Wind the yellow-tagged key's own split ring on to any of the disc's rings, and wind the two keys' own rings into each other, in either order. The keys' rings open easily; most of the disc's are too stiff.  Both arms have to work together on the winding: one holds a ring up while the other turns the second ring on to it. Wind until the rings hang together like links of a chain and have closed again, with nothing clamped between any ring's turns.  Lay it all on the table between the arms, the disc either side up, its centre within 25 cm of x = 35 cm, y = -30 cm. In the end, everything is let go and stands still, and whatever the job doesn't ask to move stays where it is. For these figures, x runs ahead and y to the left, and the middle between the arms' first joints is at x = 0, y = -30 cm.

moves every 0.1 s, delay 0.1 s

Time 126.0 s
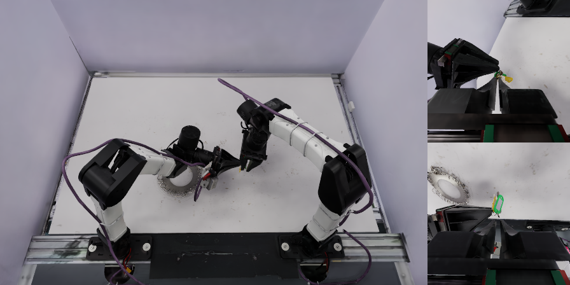C559 R524700351485599500597514481009 L520702355595516475473582450003

R498500516530509495500 L500498501
R497498517531509495500 L500498501
R497496518531510496500 L501498500
R497495519531510496500 L501498500
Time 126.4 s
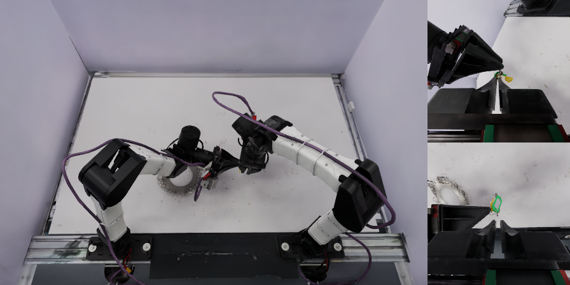C559 R524701349493596527598512481009 L520702355595516475473582450003

R498495519531510496500 L501498500
R498494519525509498500 L500498501
R498493519518507500500 L500498501
R498493520512507501500
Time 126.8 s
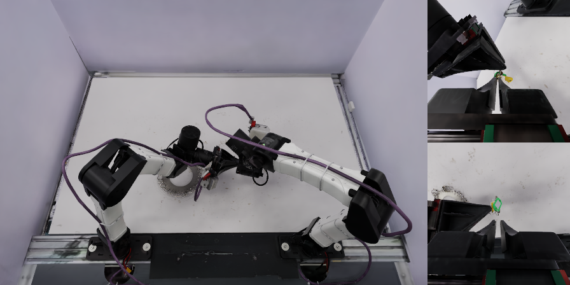C559 R524701350499590544597511480009 L520702355595516475473582450003

R498494517509505501500
R499495513507504501500
R498496512506503501500
R498497510505503501500
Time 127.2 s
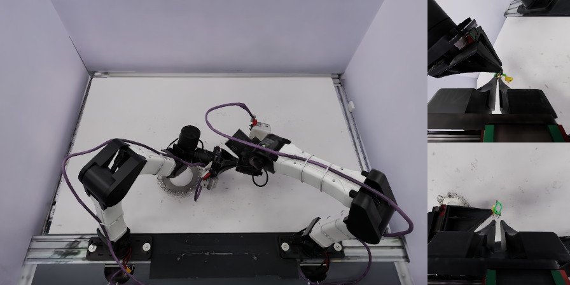C559 R524700352500587550597512478009 L520702355595516475473582450003

R498498507503502501500
R499499504
R500500502
hold
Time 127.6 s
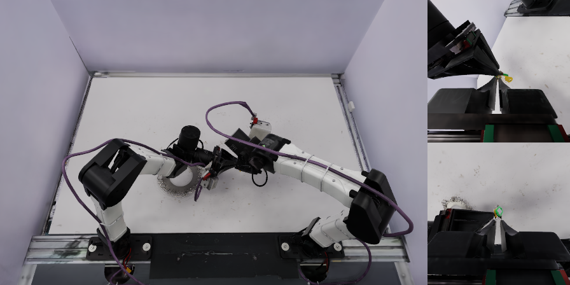C559 R523700354500585552596514477009 L520702355596516475473582450003

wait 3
R501499498
R502497496
R502497496504502505500 L501499499497500501498
R503498496509504509500 L501499499494499501498
R503498495513506514500 L501498500490499502498
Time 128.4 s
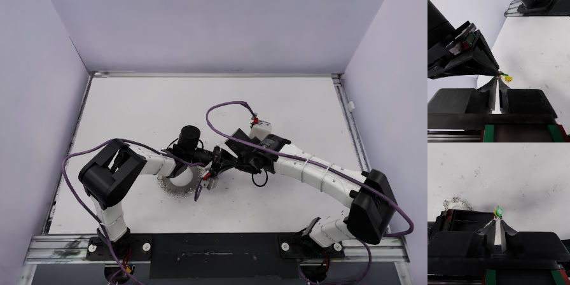C559 R524700354500585553596515476009 L520702355596516475473582450003

R499495497516507517500 L500498500488498503498
R494493501517507519500 L500497501486498503498
R493493503517507520500 L501498500485498503498
R493493504517508520500 L501498500485498504498
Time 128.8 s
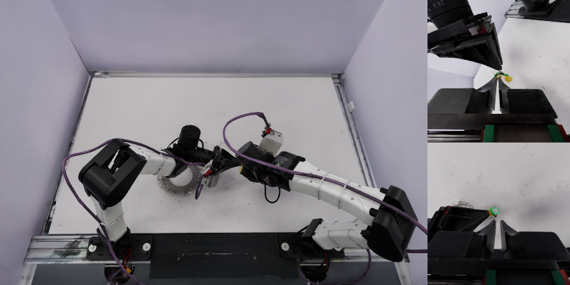C559 R527701351494576564591531472009 L520702355596516475473577443003

R493492504518508521500 L501498499484498504498
R492491504518508521500 L500499499484498504498
R493491503518508521500 L500499498483498504498
R493490504518508521500 L500499498483498505498
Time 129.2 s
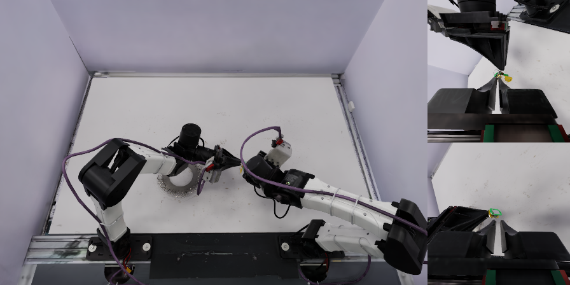C559 R527702351487564576583549472009 L521702355596515476472570434003

R494490503519508521500 L500499499483498505498
R494489504519508521500 L500499499484498504498
R495488503519508521500 L499499498484498504498
R494486504514506517500 L499500498487499504498
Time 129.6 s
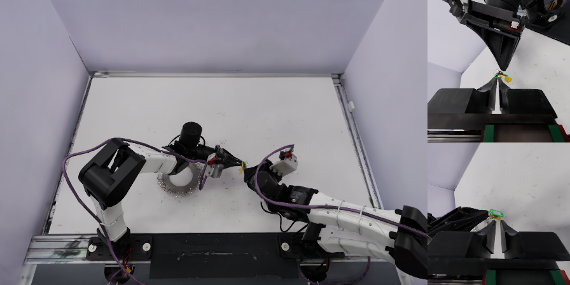C559 R528703350484546587570567477009 L521701355596515476471560425003

R494485504509504513500 L499499499490499503498
R494485504506503509500 L499499500493500502498
R495491502503501505500 L499499500495500501498
R496495500502500503500 L499499500496500501498
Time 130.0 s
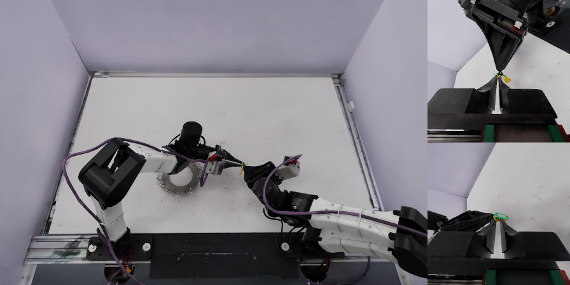C559 R527701351484539591563575479009 L521702354596516476471555422003

R496497499 L499499500496500501498
R496499498 L499499501497500501498
R498500499
hold
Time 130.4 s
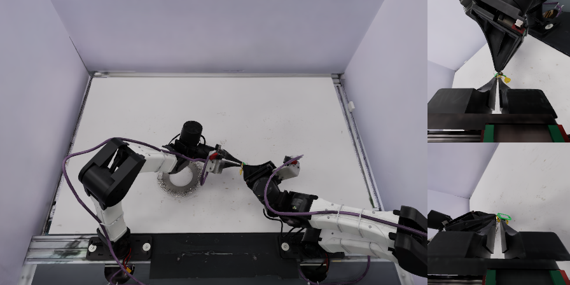C559 R526699352483537591561577481009 L521701354596515475471553420003

hold
R501502499
R501502499
R501502500
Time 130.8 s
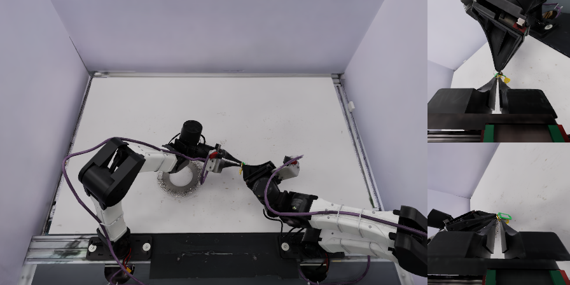C559 R526699351483537591561577481009 L521701354595516475470552420003

R501502500
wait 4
R500501500500500500505
R500502500500500500505
R500502501
R499502503
R499501504
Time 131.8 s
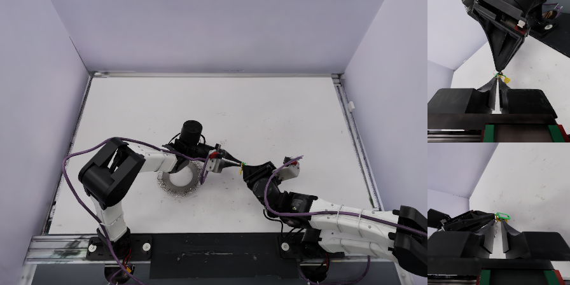C559 R526700351483537591562576481013 L521701354595516475470552420003

R498501504
R498501504
R497501504
R496501503
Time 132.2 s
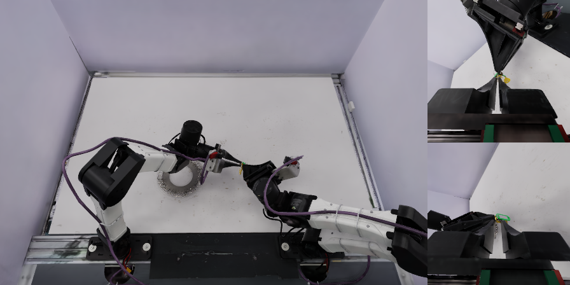C559 R527700352484536592561577480013 L521701354595516475470552420003

R496501502
R496501501
R496501500
R497501500
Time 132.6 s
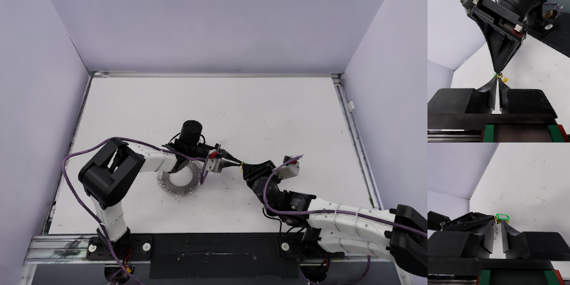C559 R527701353484536592561577480013 L520701355596516475470552420003

R497501500
R497501500
R498500500
hold
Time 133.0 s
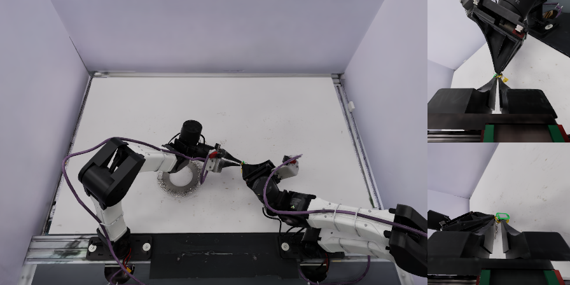C559 R526701353483537591561577481013 L520701355596516475471552420003

hold
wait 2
R499498501
R499498502
R499498502500500500487
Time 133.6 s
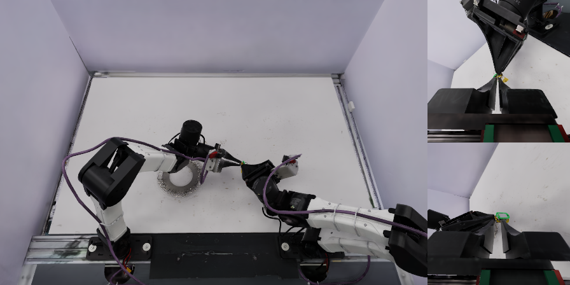C559 R526701353482537591561577481013 L520701355596516475471552420003

R499498502500500500487
R499498501500500500493
R499498501
R500498501
